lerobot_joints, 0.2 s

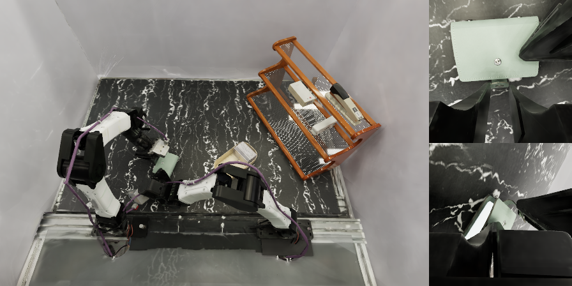R joints 79 127 78 6 32 -63, 213 184 32, 64 51 -58, 45 36 82, 0. L joints -8 102 66 -65 32 107, 267 205 46, -21 -50 -84, -93 37 1, 22. Camera -179 -40 931, 51 0 -86, 1 -100 1
{"right_j1.pos": 79.2, "right_j2.pos": 126.9, "right_j3.pos": 78.0, "right_j4.pos": 5.5, "right_j5.pos": 32.4, "right_j6.pos": -63.1, "right_grip.pos": 0, "left_j1.pos": -7.9, "left_j2.pos": 101.6, "left_j3.pos": 66.2, "left_j4.pos": -64.9, "left_j5.pos": 31.8, "left_j6.pos": 106.8, "left_grip.pos": 24}

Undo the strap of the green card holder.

{"right_j1.pos": 79.1, "right_j2.pos": 127.2, "right_j3.pos": 78.4, "right_j4.pos": 4.5, "right_j5.pos": 33.0, "right_j6.pos": -63.0, "right_grip.pos": 0, "left_j1.pos": -5.3, "left_j2.pos": 106.2, "left_j3.pos": 67.4, "left_j4.pos": -64.2, "left_j5.pos": 31.5, "left_j6.pos": 111.5, "left_grip.pos": 20}
